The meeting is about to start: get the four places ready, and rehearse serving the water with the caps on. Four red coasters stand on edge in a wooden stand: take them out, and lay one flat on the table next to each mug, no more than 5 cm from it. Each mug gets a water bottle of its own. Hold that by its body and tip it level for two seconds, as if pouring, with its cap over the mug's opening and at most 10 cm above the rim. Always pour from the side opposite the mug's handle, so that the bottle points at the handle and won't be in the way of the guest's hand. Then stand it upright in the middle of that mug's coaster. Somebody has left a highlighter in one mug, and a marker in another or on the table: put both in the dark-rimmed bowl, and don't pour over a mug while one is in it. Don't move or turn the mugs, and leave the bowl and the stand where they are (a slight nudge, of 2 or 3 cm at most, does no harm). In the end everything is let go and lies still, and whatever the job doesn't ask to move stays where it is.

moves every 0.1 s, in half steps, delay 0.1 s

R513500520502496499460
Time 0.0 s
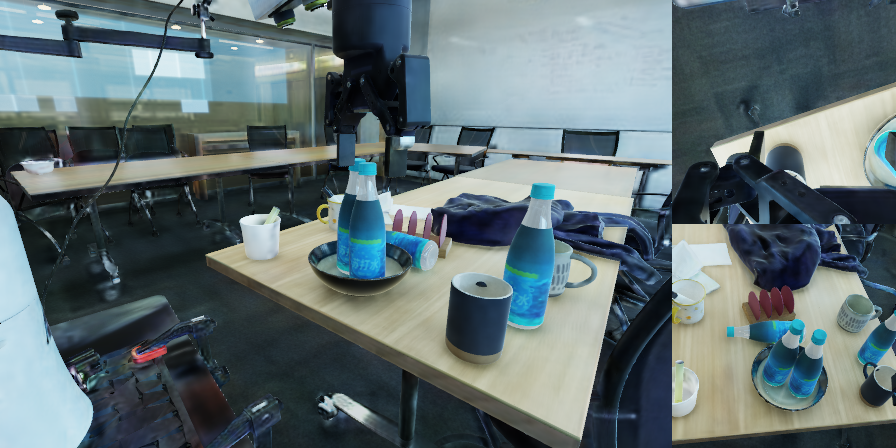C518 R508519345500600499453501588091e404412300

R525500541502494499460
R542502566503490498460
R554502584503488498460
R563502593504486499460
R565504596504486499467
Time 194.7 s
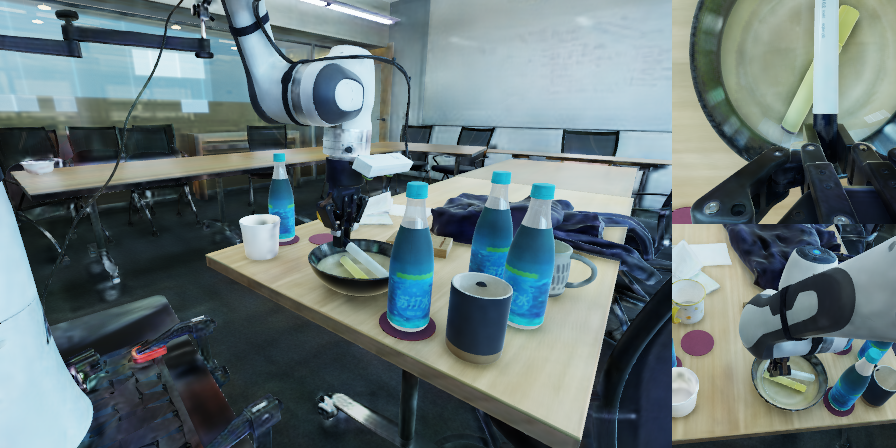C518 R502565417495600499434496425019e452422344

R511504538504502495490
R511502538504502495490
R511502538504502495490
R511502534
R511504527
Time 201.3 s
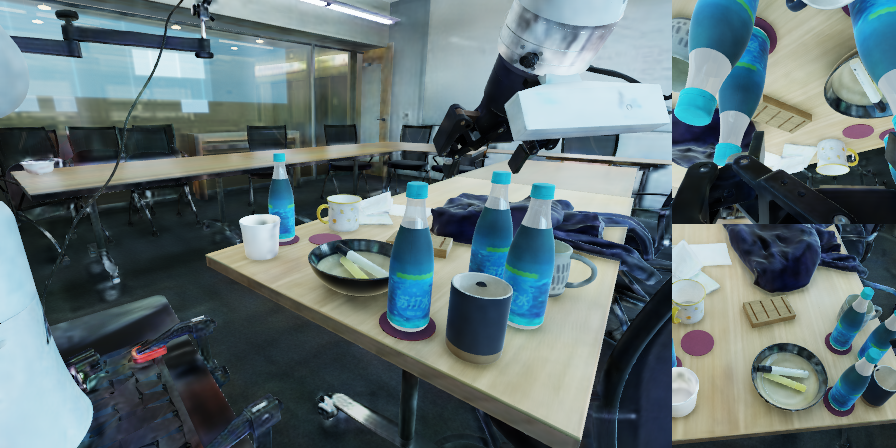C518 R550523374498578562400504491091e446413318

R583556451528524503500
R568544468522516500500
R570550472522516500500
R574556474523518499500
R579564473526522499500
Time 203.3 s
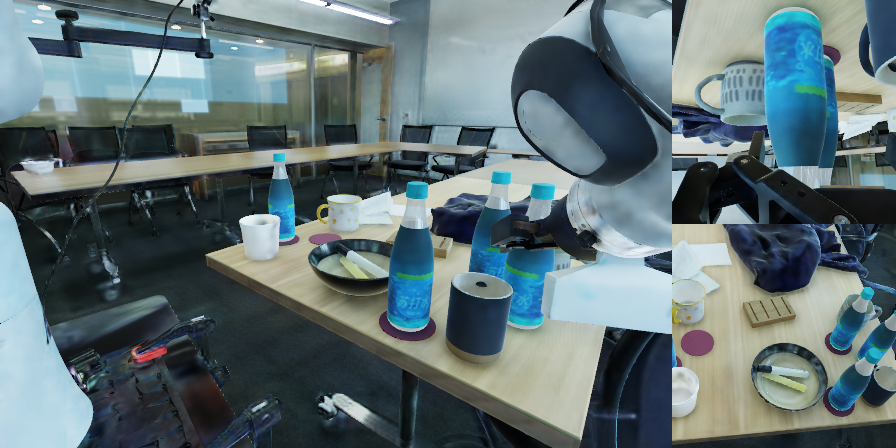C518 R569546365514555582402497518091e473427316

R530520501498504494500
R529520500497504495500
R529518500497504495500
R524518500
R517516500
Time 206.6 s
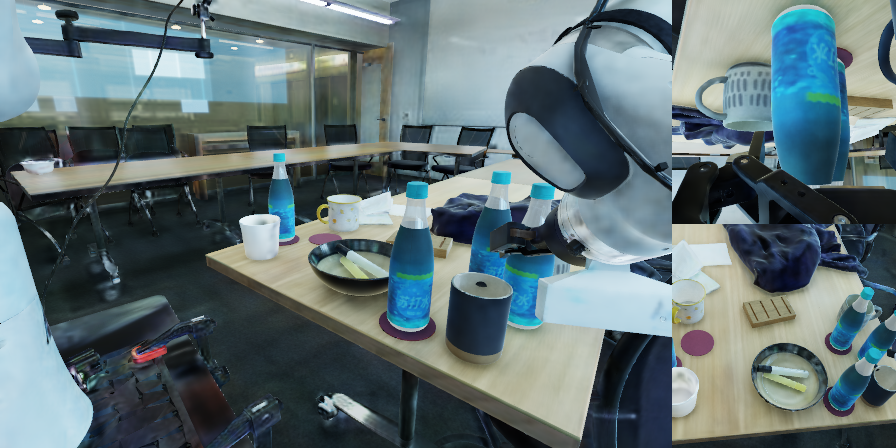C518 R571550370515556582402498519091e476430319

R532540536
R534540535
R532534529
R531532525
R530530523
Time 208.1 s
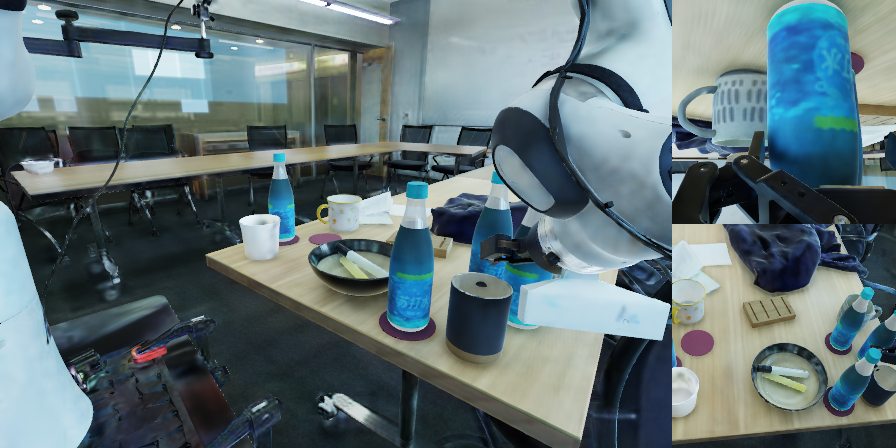C518 R574558380515556582402498520091e481436323

R518518509
R514514507
R508508502
R504502499
R501496497
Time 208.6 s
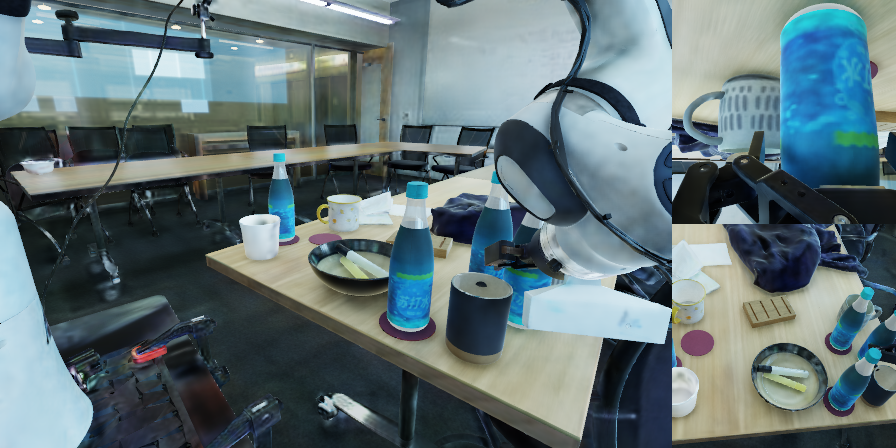C518 R576560381516556581402499520091e483438323

R499494498
R498494497
R496494498
R496496498
R496496498
R496496498
R494496499
R494496499
R496496501
R496496501
R494496499
R494498499
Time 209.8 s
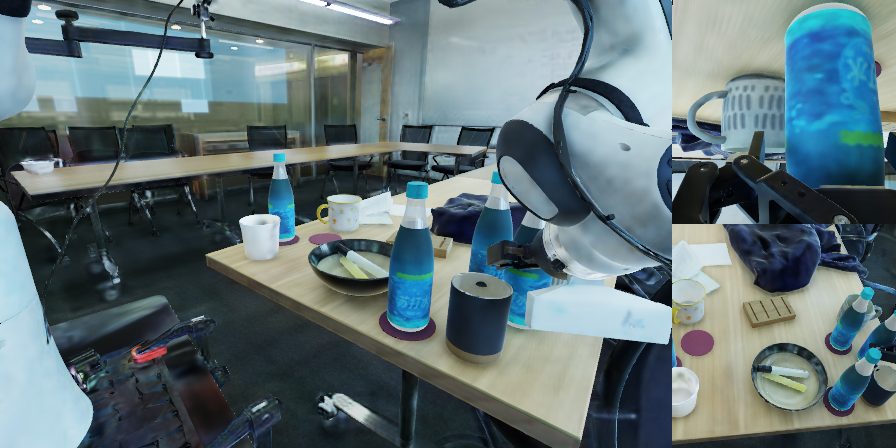C518 R577560381516556581402500520091e483438323

R494498499
R494500499
R496500501
hold
hold
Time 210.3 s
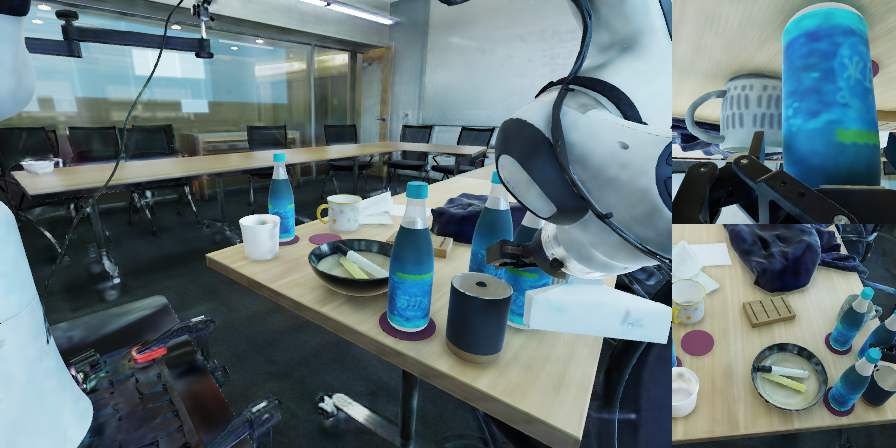C518 R576560381516556581402500520091e482438323

hold
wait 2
R500500500500500500460
R500500500500500500460
R500500500500500500460
R500500500500500500460
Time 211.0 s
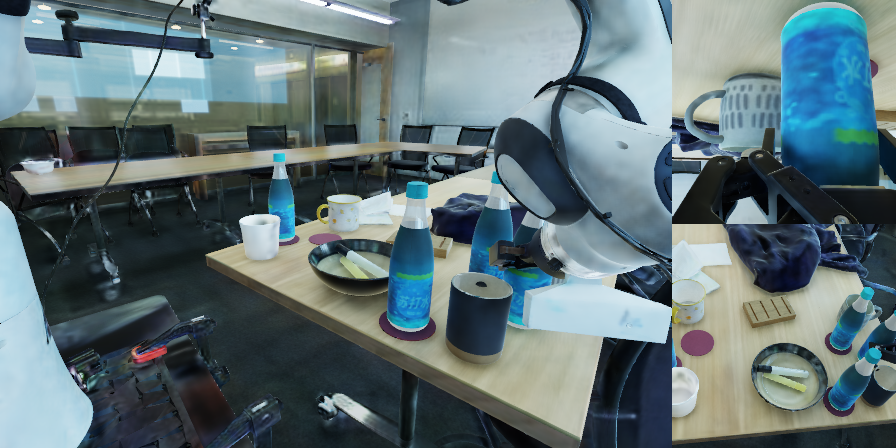C518 R576560381516556581402499520067e482438323

R500500500500500500460
R500500500500500500460
R500500500500500500460
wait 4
R500482500
R499462503
R499430503
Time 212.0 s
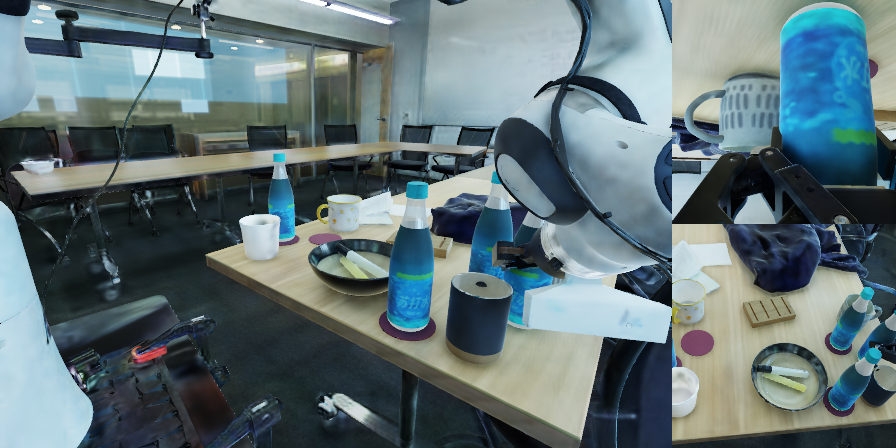C518 R576559381516556581402500520066e481436323

R498402501
R496418501
R491444501
R488474501
R487496502499498506490
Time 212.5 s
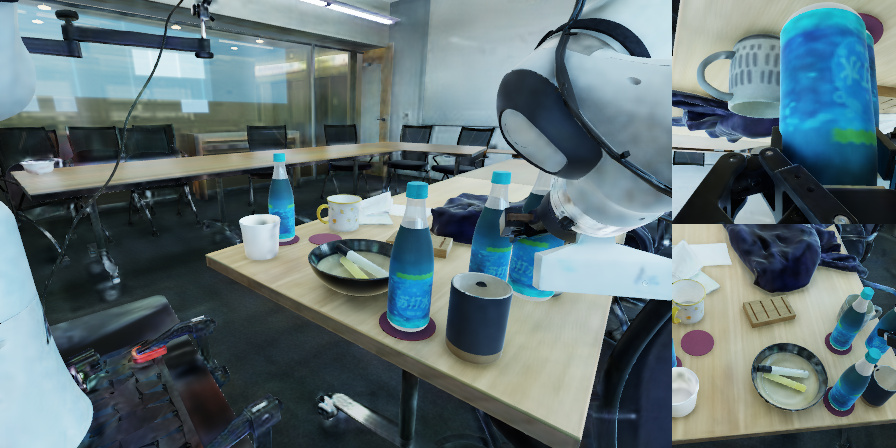C518 R577546381519555581402502521066e477432322

R489504502499498506490
R494502502
R499498503
R504496502
R506494501
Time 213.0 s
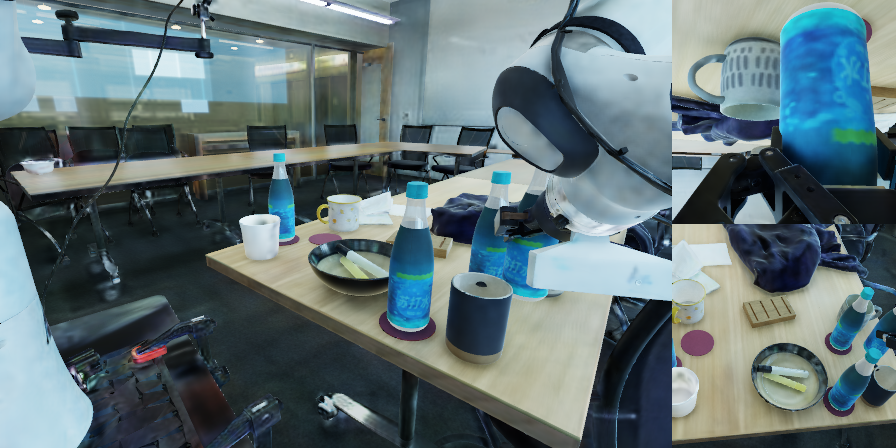C518 R575547381516556581402499520066e476431322

R506494498
R507496500
R507496500
R506500501
hold
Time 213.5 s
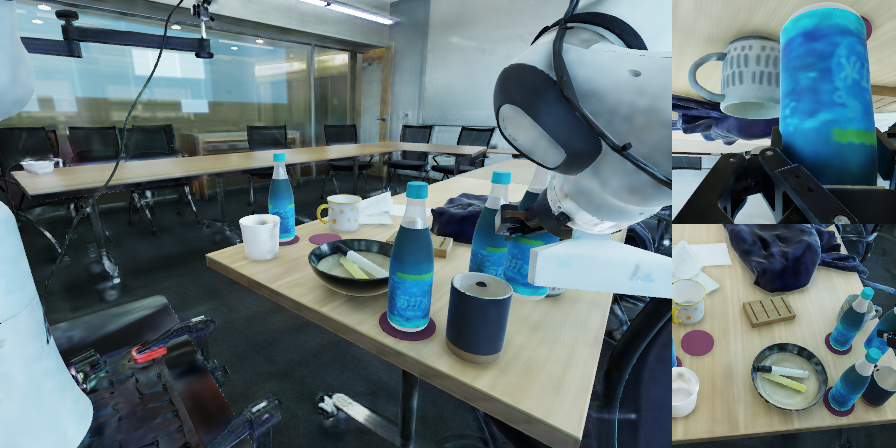C518 R576547381516556581402499520066e476431322

hold
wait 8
R507474503498498497490
R512446507496494493490
R525408519487488485490
R532376529480482477490
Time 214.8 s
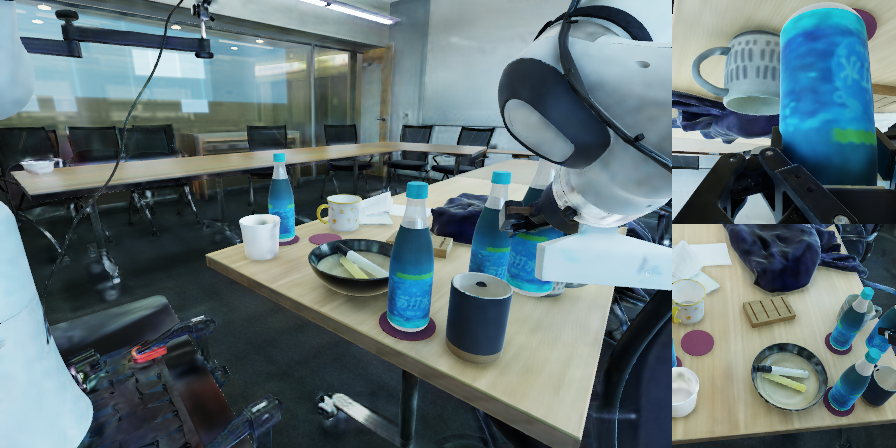C518 R578543382515557581402502517066e475430323

R537366545474478472490
R540370555470478467490
R536392567468478464490
R532414575468478464490
R523440581471478464490
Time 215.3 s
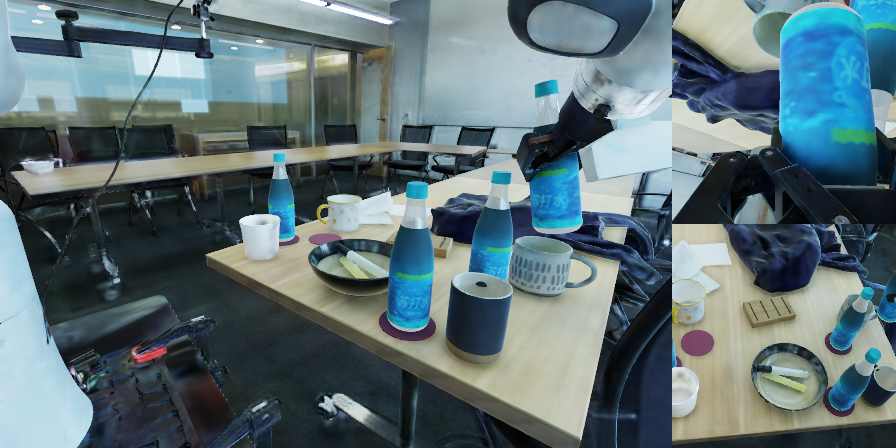C518 R585520394514568572403523498066e469426327

R517456583473478467490
R513472566479484473490
R510482568479484473490
R508490572479484473490
R506494573482484473490
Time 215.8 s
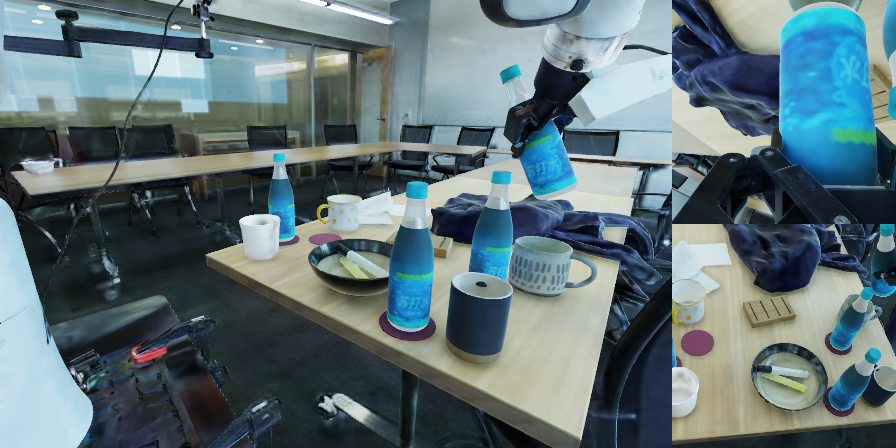C518 R585514409517575564410538479066e466426333

R502500581482484473490
R498504586484484472490
R494506588484484472490
R490510592487484473490
R488512593487482473490
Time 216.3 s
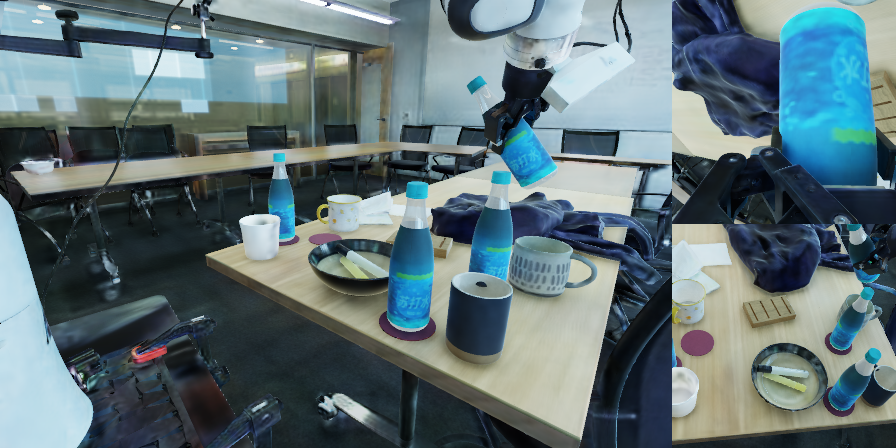C518 R581515425521579557420547464066e466428340

R487514591488482472490
R494510567493486478490
R493512568493486478490
R491514569493484476490
R486516579492482474490
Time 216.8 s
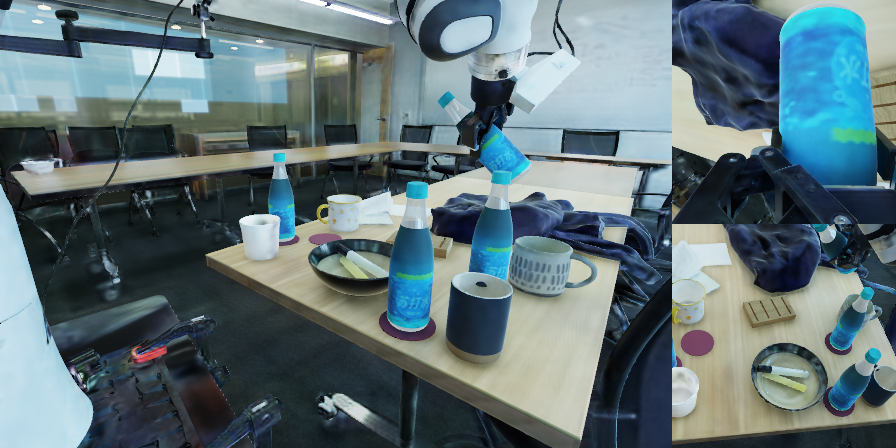C518 R577518438523581554429552453066e465430346

R487512567494486477490
R485514571496484476490
R483516572496482476490
R481520578495480475490
R488514564497484478490
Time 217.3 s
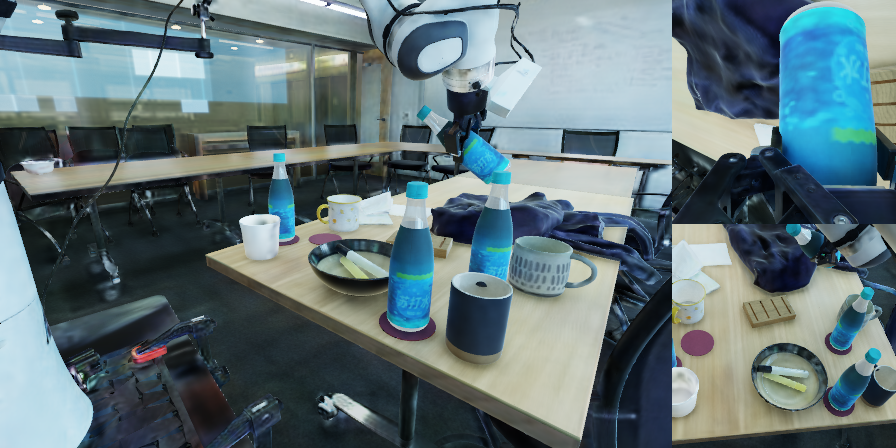C518 R571522453527580553442557443066e464434352

R485516568499484477490
R482518570499482477490
R478522578498480475490
R483516564500484478490
R480518567500484478490
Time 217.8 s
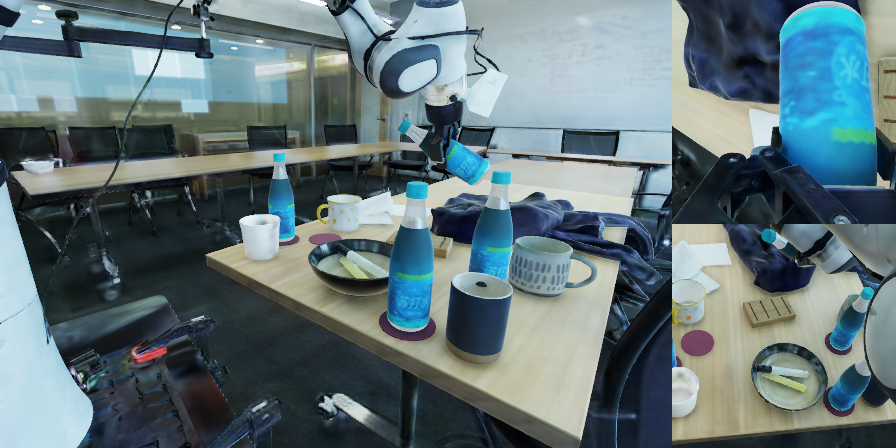C518 R564527465530579553454561435066e464438358

R479520569500482476490
R475522577501480473490
R482516563502484477490
R479520565502482477490
R477520569502480477490
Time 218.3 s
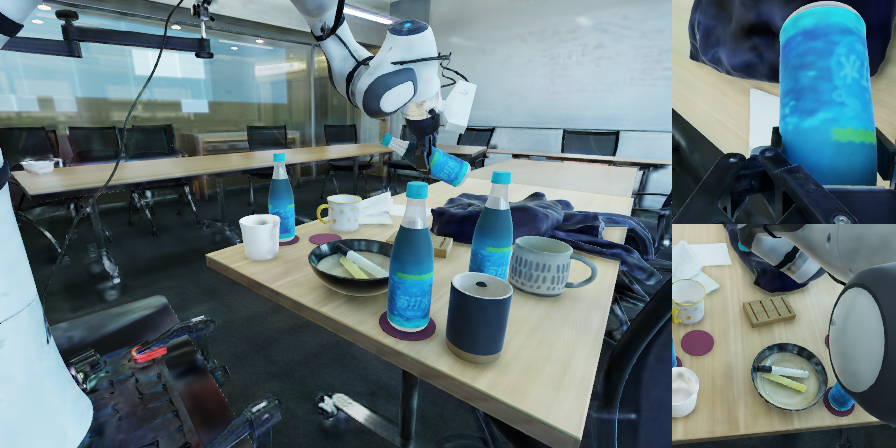C518 R558533477533577555468564430066e464443364

R472522577502478474490
R480516564503484479490
R477520566504482478490
R475520570506480477490e516546523
R469524576506478474490
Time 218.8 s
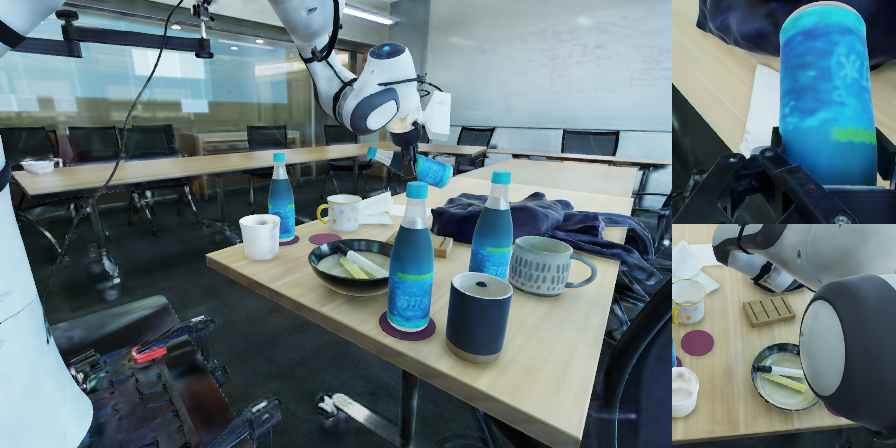C518 R551538488534573559484566427066e464449369

R480516559507484478490
R479518562507484478490
R477518566507482478490
R470520573508478476490
R477514562508482480490
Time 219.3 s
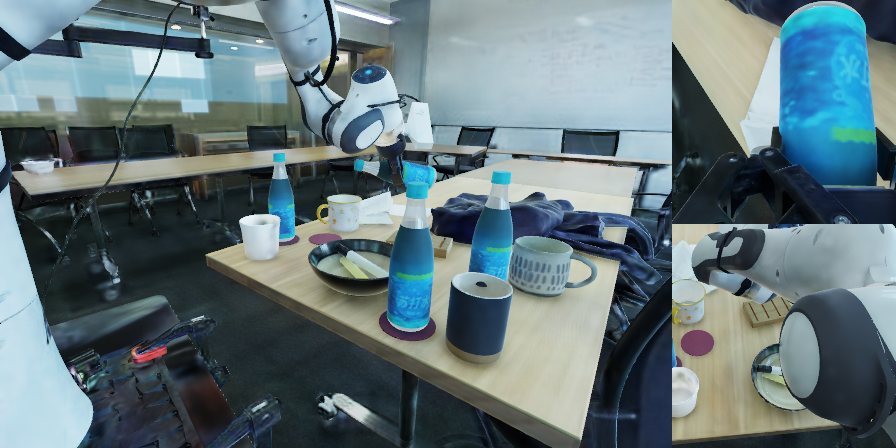C518 R544544498534570563499567426066e464456373

R480514557509484482490
R485508549509486482490
R488504547509488482490
R489502541509490484490
R495500535508492487490
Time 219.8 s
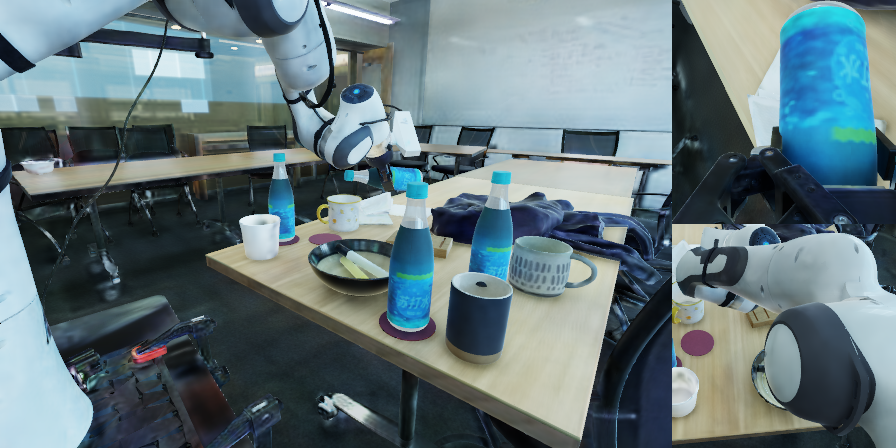C518 R537549507533566568513568428066e465464376

R496496529508494487490
R498494526509494489490
R498492526508494490490
R497494524508494490490
R498492523508496490490
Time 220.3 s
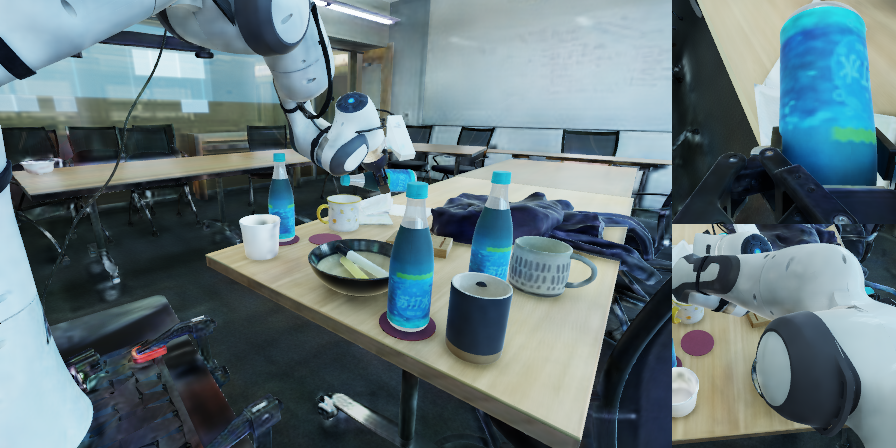C518 R535551511533564570518568429066e465468378

R499492520508496490490
R501490516509496492490
R503488512507498493490
R508486509508500494490
R511484505507500496490
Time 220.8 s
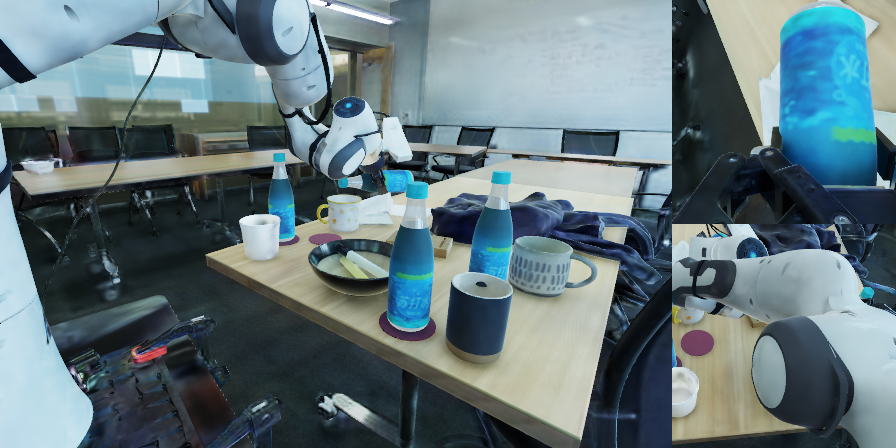C518 R534552513533563571521568430066e465471379

R509484506507500496490
R508486504507500496490
R507490503505500497490
R506494501
R504498499
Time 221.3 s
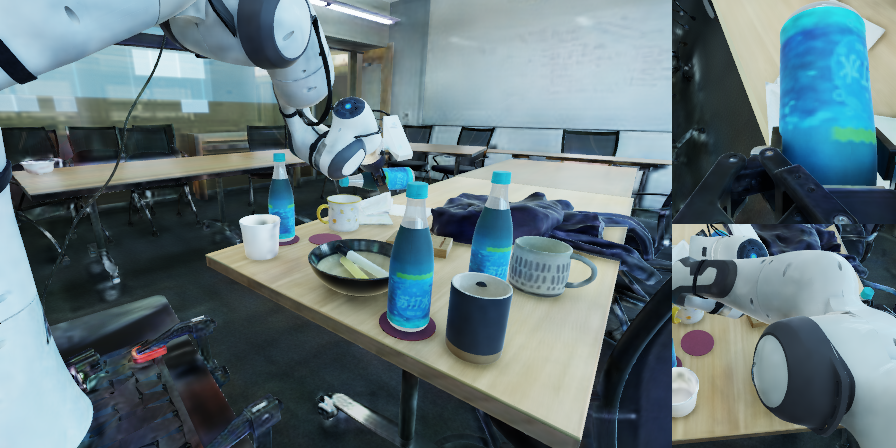C518 R535550514534560572522570432066e465471379

hold
hold
hold
hold
hold
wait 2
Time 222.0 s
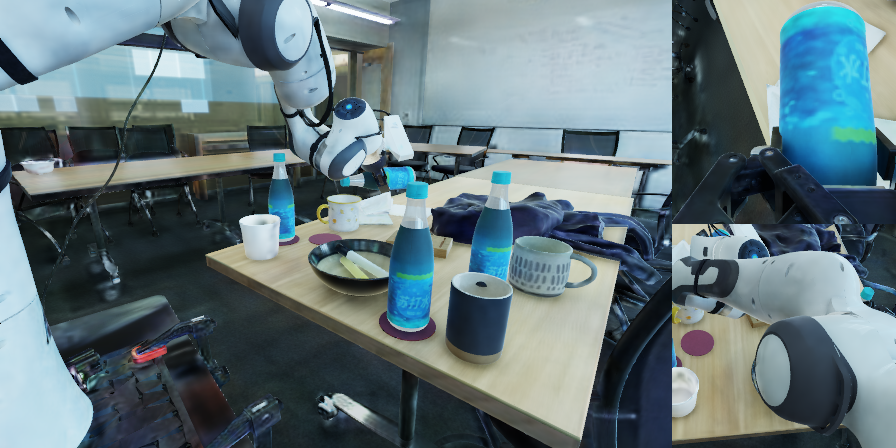C518 R535550514534560573523570432066e466471379

hold
hold
hold
hold
hold
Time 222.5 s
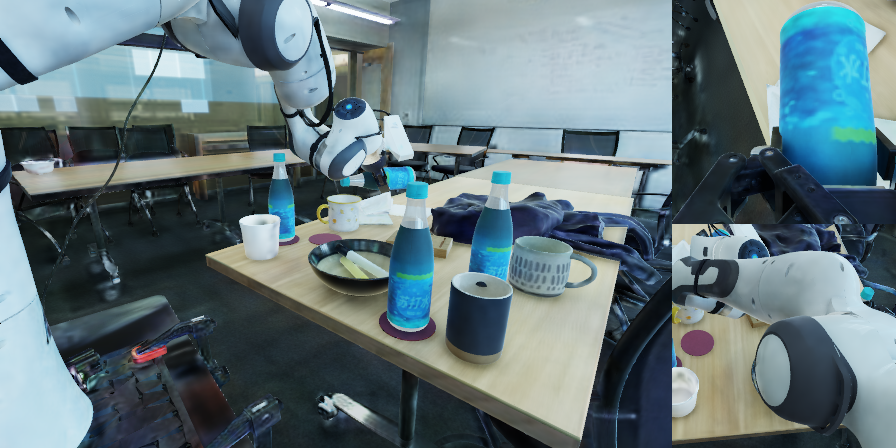C518 R535550514534560573523570432066e466471379

hold
hold
hold
hold
hold
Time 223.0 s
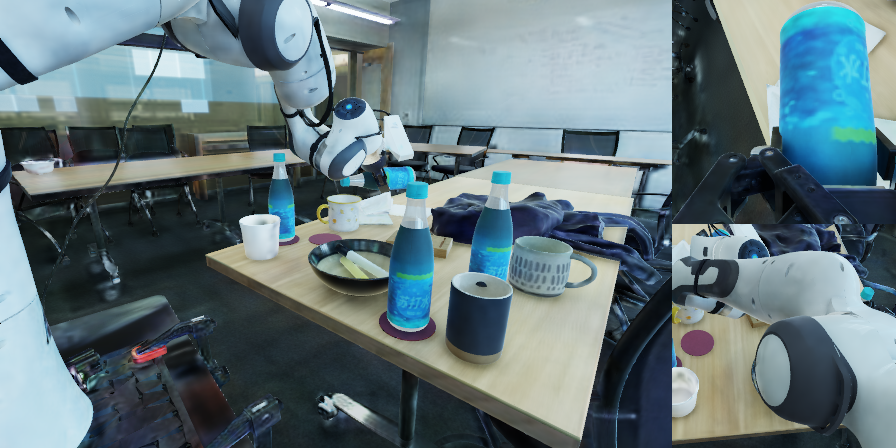C518 R535550514534560573523570432066e466471379

hold
hold
hold
hold
hold
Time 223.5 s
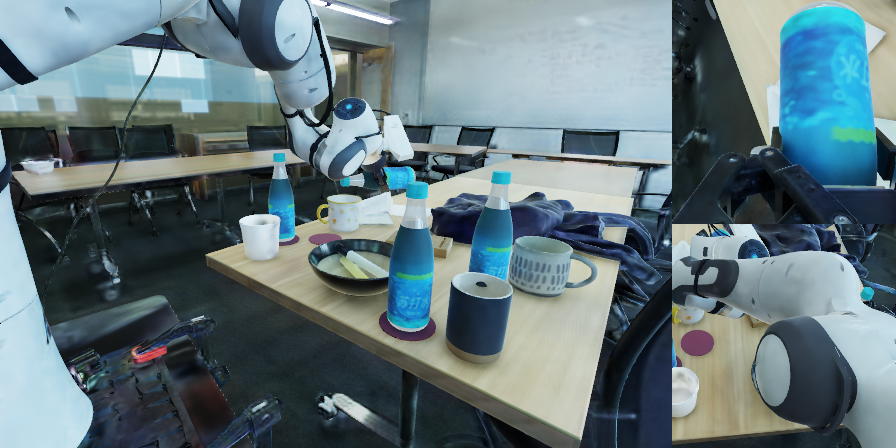C518 R535550514534560573523570432066e466471379

hold
hold
hold
hold
R494498492499502506490
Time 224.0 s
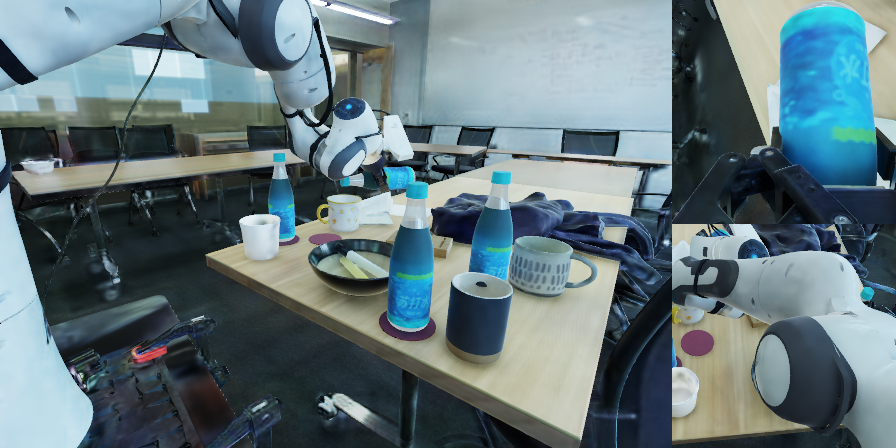C518 R535550514534560573523570432066e466471378

R489494483497504514490
R476488468496508527490
R463482453494512538490
R450472437491514547490
R442466426490514553490
R436466416489514556490
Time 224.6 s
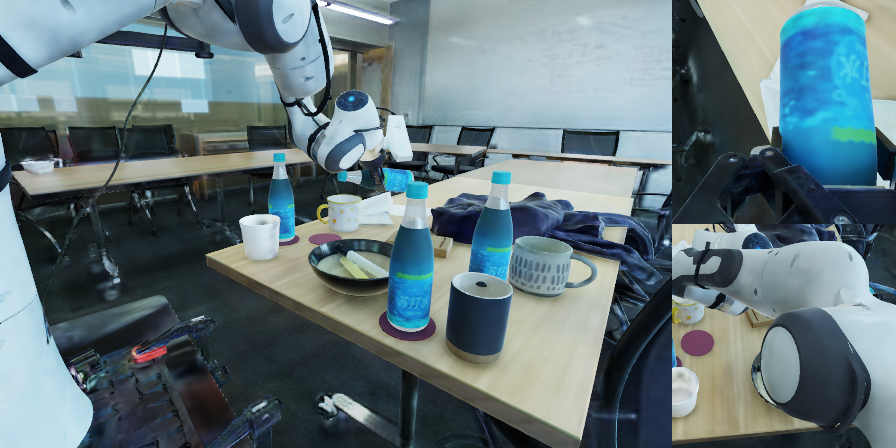C518 R532549510529565570507572431066e465465376

R433468408489516558490
R431474405489516558490
R428476404489516558490e507400421
R424480406489516556490e509410421
R426482408489516556490
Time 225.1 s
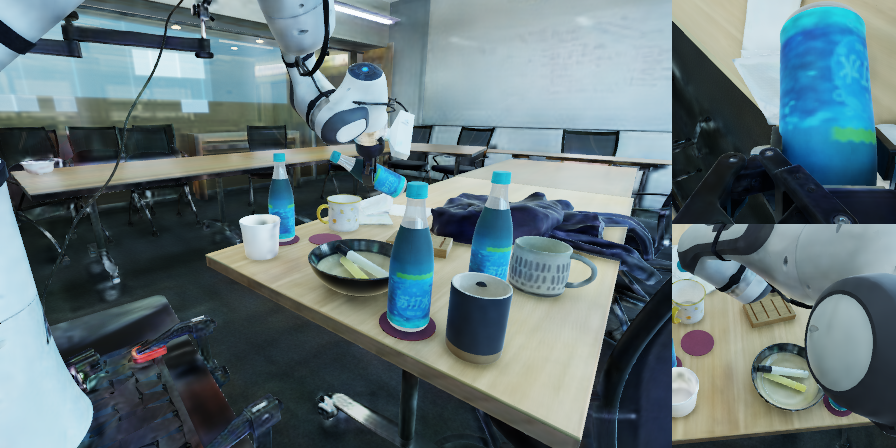C518 R523544498510575565474565429066e466449366

R427484410491516554490
R427484414491516554490
R426484420493516553490
R425486425493516553490
R424488431494516555490
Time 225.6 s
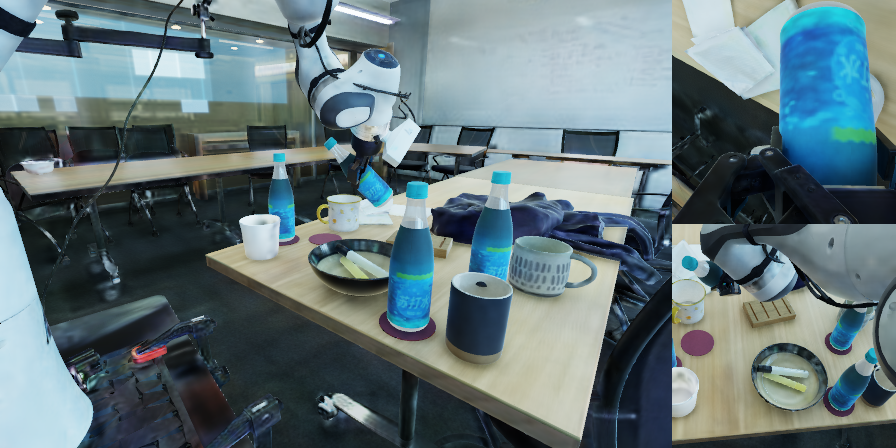C518 R514543486492578562447550431066e469441357

R424492438495516554490
R425494447497514553490
R424498455498514554490
R423502465498514554490
R426506473501514555490
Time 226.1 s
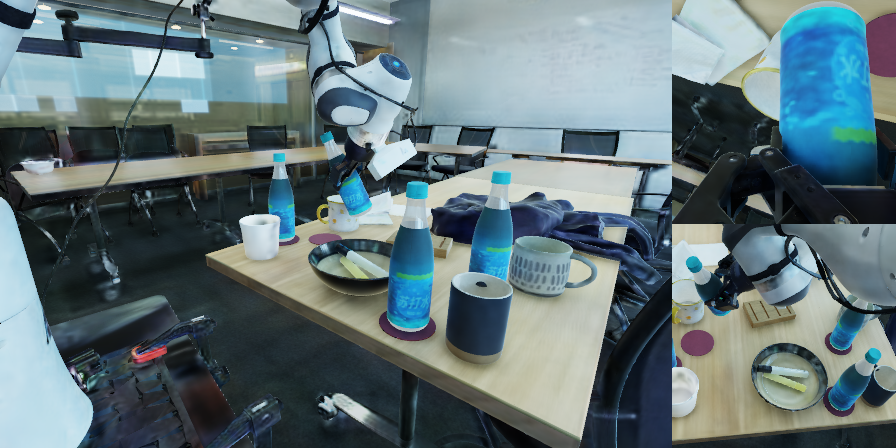C518 R503545479473572563428528437066e472439351

R429516485503512554490
R432524495505512554490
R452518501504508541490
R462522504505506533490
R471520507504506527490
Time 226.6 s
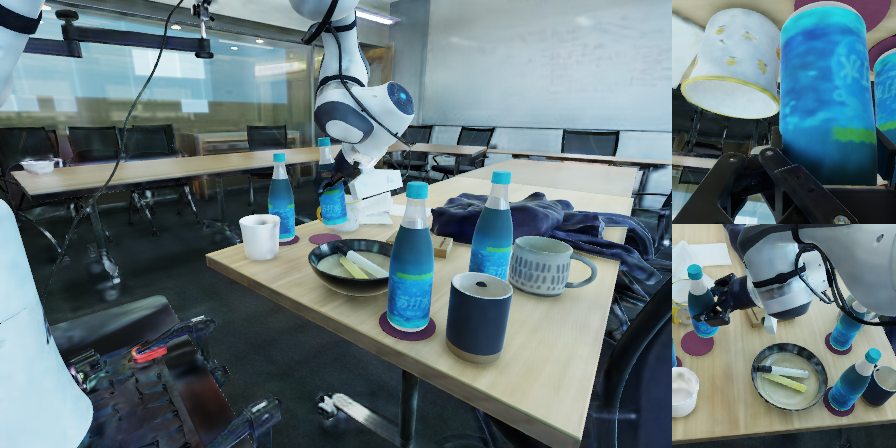C518 R494550477460563566419509443066e476441348

R475516512507504524490
R479512512507504522490
R487506513506502515490
R493502512507500510490
R496500512507498507490
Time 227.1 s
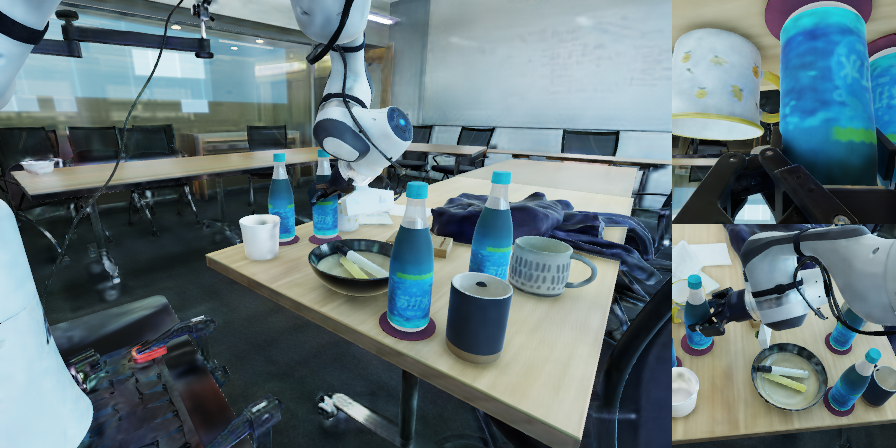C518 R490557477456559568416500446066e480446349

R497500509506498506490
R497500509507498503490
R497500509507498503490
R498496508507498503490
R498494508507498503490
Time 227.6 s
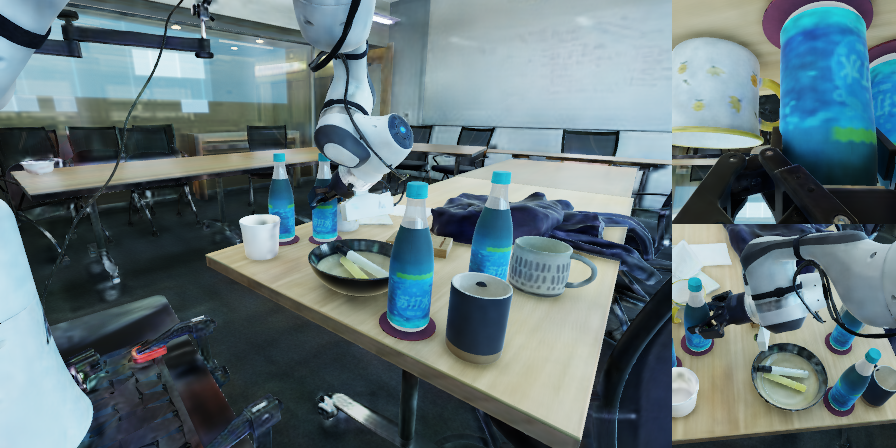C518 R490559477455558568416499446066e481449349

R498494508507498503490
R498494508507498503490
R498494508507498503490
R498494508506498501490
R499494506
R498494504
R497494502
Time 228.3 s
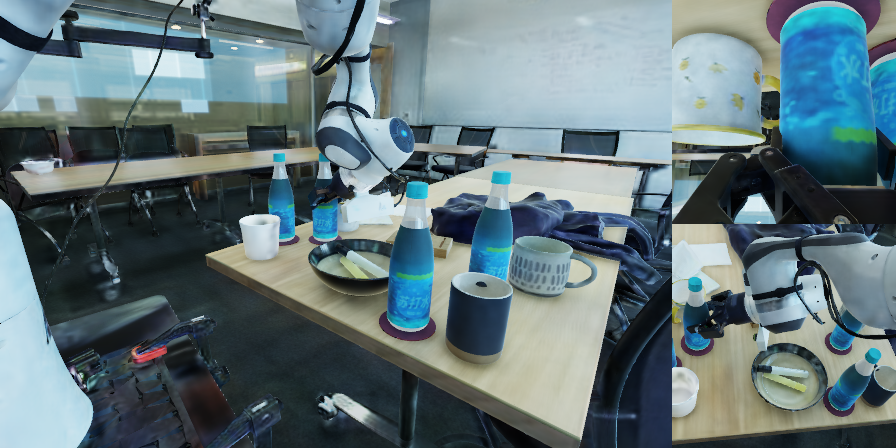C518 R490559478455556569416500445066e482450349

R497494499
R499496498
R501496497
R499498496
R499498496
R499498496
R499498496
R499498496
R499498496
R498498497
R498498497
R498498497
R498500497
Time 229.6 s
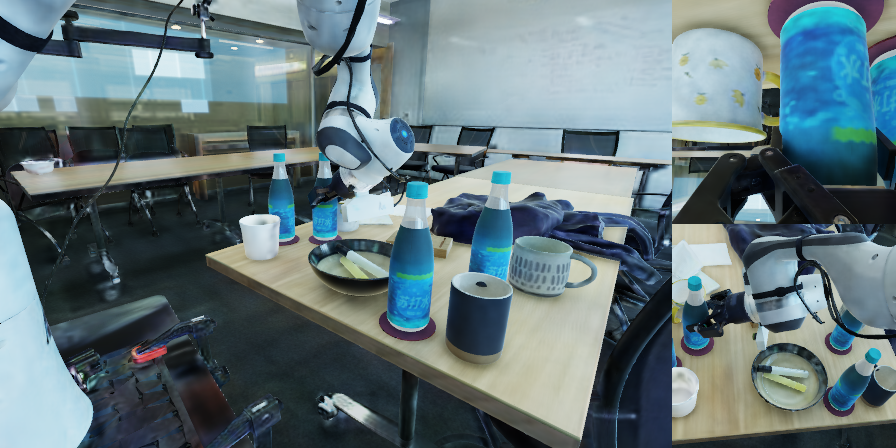C518 R490558479454556569416500445066e482450349

R498500497
R497502495
R497502495
R498502497
hold
hold
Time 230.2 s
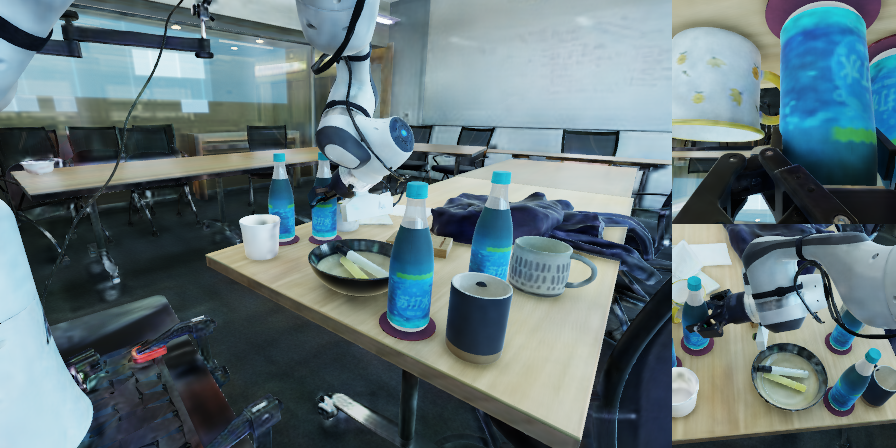C518 R490558479454556569417500445066e482450349

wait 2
R502506499
R502512499
R502512499
R503510501
R502508503500500500525
R502506503500500500525
R502506503500500500525
